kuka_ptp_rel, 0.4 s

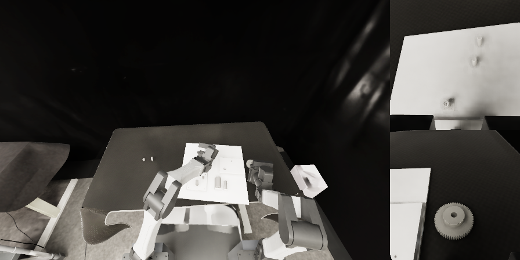R joints -9 92 30 31 0 0, 381 -315 23, 85 -15 -50, -17 -99 0, 38. L joints -38 125 92 -20 -29 -17, 450 -9 35, 72 5 -70, -11 -98 -19, 10. Camera -58 20 865, 70 0 -72, -2 -100 -2

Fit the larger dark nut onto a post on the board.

R: GRIP(11.5)
L: PTP_REL {A1 0.68, A2 -4.05, A3 -8.81, A4 9.59, A5 1.61, A6 0.12}
L: GRIP(0.0)
